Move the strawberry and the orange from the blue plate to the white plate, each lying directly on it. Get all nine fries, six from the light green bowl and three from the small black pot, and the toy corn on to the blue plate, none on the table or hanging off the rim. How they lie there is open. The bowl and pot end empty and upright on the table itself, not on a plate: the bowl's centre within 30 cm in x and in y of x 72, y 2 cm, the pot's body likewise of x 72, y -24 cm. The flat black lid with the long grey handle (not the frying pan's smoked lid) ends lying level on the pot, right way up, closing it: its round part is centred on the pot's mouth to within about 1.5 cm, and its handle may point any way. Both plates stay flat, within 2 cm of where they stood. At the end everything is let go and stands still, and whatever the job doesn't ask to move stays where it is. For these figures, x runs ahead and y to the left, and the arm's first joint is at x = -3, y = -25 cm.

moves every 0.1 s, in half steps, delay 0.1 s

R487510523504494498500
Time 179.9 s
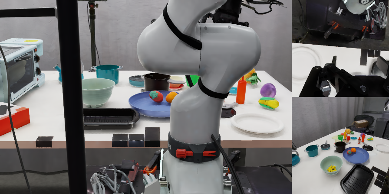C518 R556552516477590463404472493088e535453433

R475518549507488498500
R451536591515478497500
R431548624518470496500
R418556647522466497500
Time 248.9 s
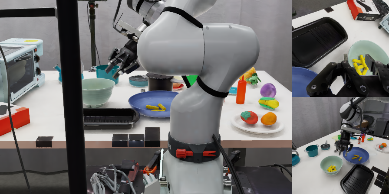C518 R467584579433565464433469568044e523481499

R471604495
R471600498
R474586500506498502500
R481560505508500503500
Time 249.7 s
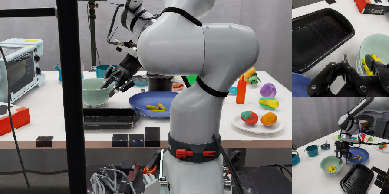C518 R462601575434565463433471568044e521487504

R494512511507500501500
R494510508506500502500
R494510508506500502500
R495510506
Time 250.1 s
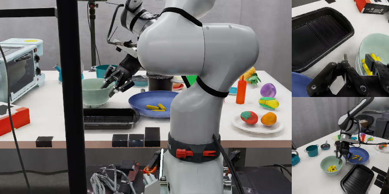C518 R462601576434565463433470568044e521487504

R499510504
R500508503
R503506502
hold
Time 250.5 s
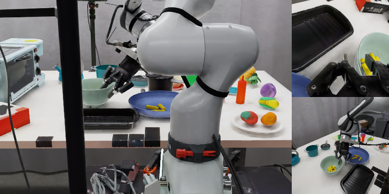C518 R461603576433566465433469568044e521488504

hold
hold
hold
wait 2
R499498502500500500460
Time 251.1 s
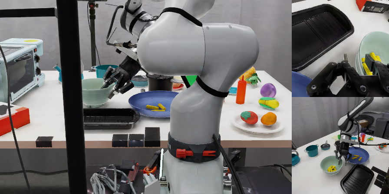C518 R462603576433566465433469568044e521488504

R499498502500500500460
R499498502500500500460
R499498502500500500467
R499498502500500500476
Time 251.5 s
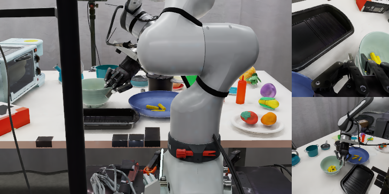C518 R462603576433566465433469567019e520488504

R500498500500500500485
R501500498500500500493
R502502497498500499493
R502502497498500499493
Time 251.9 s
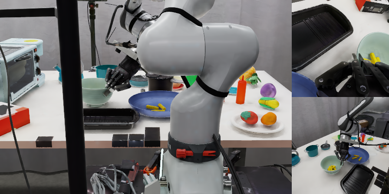C518 R461603577433566465433468567007e520488504

R502502497
R502502497
R502502497
R502502497
R502476497
R504452498
R521404493501504493493
R537360486501508488493
R576354471505518474493
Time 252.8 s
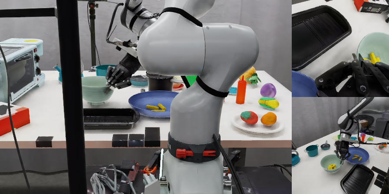C518 R462599578433566466434469569007e521485502

R611366450507528462493
R640412432509536453493
R655454423511542447493
R658486418512544446493
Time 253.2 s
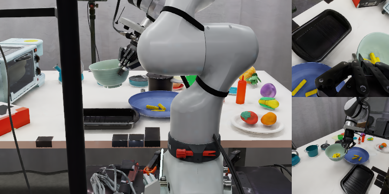C518 R478582577442578477440477576007e523471488

R655502416513544444493
R653504419513544444493
R650500422515542446493
R648496428515542446493
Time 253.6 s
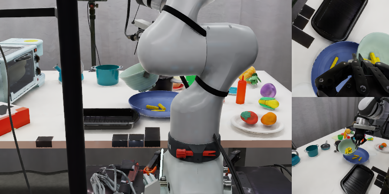C518 R503584569463593492454489588007e526461472

R650494432516542447493
R643494437517542450493
R638494441518540451493
R600504454516530464493
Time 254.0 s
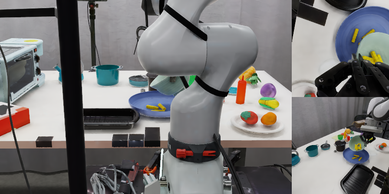C518 R527586561490600502472495596007e529456461

R562514467513518477493
R526510483509508489493
R508502493508502493493
R502492501507500495493
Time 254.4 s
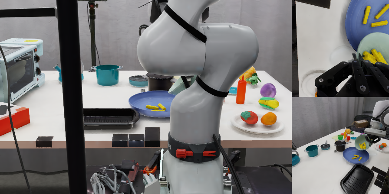C518 R538589555503600506482495598007e531455456

R501488506505498497493
R501488506505498497493
R501488506505498497493
R500488503
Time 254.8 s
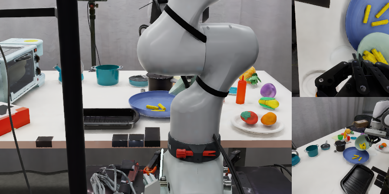C518 R538590555504600506483494598007e531455456

R497490500
R497492498
R498496496
hold
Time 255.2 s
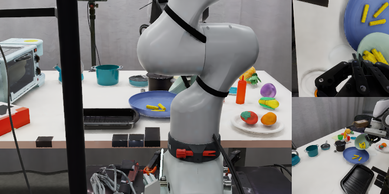C518 R538588556505600508482493598006e531455455

hold
hold
hold
hold
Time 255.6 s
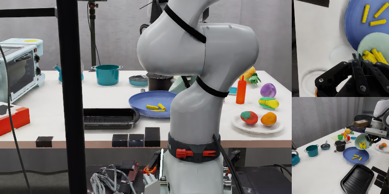C518 R538588555505600508482493598006e531455454

hold
R498504503499500494493
R495506503498500486493
R486510504494500475493
R481512505493500467493
R476516504490500461493
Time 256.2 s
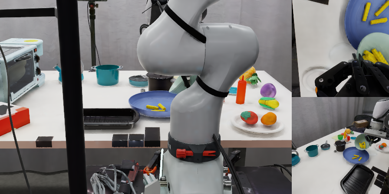C518 R537588555512599509481494598006e530455455

R477516507488502457493
R476516514486502456493
R477516520487502455493
R477514523487504455493
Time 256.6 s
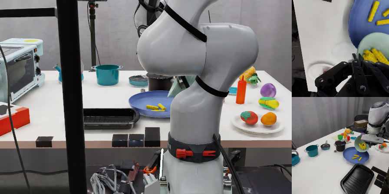C518 R533590554532595506480501598006e527456458

R477512523487504455493
R474508523487504455493
R474504523489502453493
R471500523487502452493
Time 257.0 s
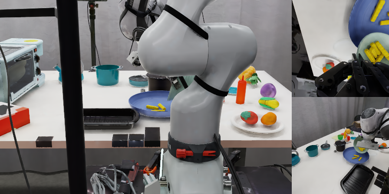C518 R529590555551586502482509598006e523458465

R470500522487502452493
R468500521487502452493
R467502522488502450493
R471504521489502456493
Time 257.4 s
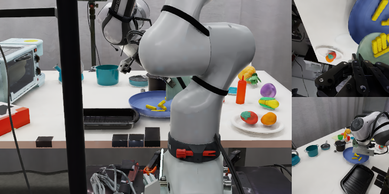C518 R525589556569573499485516597006e516462473

R474506517490502461493
R483508515491504473493
R490506513492504484493
R497504510493504489493
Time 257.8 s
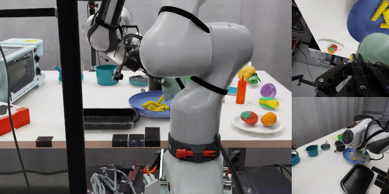C518 R522589557579561497487520597006e510467480

R499500507493502492493
R500500503493502492493
R500500503495502493493
R499504502494500495493
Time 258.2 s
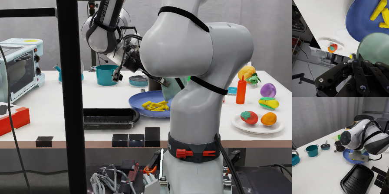C518 R522589558580560497489521597006e509469481

R496504502495500496493
R497502500
hold
hold
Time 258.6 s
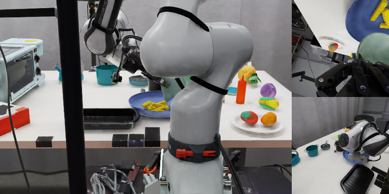C518 R521590559582557495490523597006e508470483

hold
hold
R501500496
R499500494
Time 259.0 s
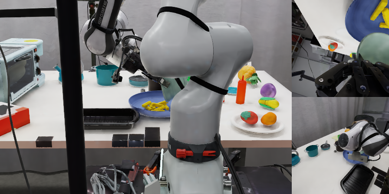C518 R522590559582557495489523597006e507470483

R498500496
R498500496
R491472498498498509493
R484444500496496515493
R457430509493490538493
R432426518489484560493
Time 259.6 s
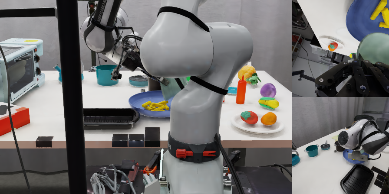C518 R520587559580560495488525596006e509469481

R416448526488478577493
R414468529487474584493
R415488527487472584493
R416502523486472583493
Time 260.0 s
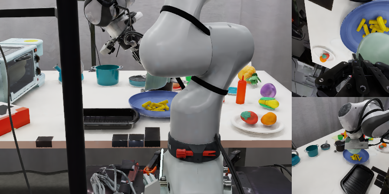C518 R507579564554584495469525592006e515462473

R414508522486474583493
R413508523487474581493
R412506528487474581493
R411502532487474581493
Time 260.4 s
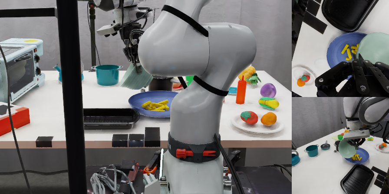C518 R493579566514599490448516584006e519461471

R409502538487476581493
R407504547487476581493
R409510548485478580493
R409512548483476580493
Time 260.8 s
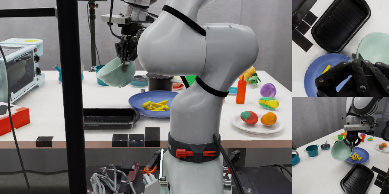C518 R479578569473595482435496576006e522463476

R410528546481476579493
R412542548481478579493
R435562543484484559493
R460576538489492540493
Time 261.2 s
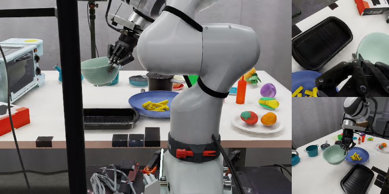C518 R465580572442576469431475568006e525471489

R481568528491496521493
R490552520494500511493
R496536515495502506493
R500528513495504503493
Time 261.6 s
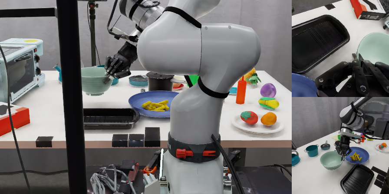C518 R461591575435567465431468565006e526481499

R503530512496504502493
R504534511496506502493
R504538511496506502493
R504542511497506500493
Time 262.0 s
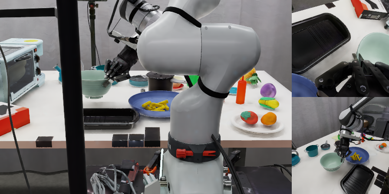C518 R461594575435566464431468565006e526483501

R504546514497506500493
R506546515498506499493
R505544517498508499493
R505540517498508499493
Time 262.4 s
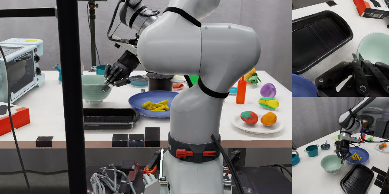C518 R461598575434566463431468565006e526485503

R505530517498508499493
R503520515498506499493
R503516515501506498493
R504512514501506498493
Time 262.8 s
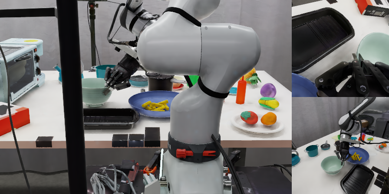C518 R461601575434565463431468565006e526487504

R504512514500508497493
R504512511498508499493
R504512508498506499493
R503508505497506498493
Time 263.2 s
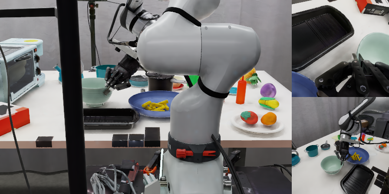C518 R461602576434566464432467565006e526487504

R502504504
hold
hold
hold
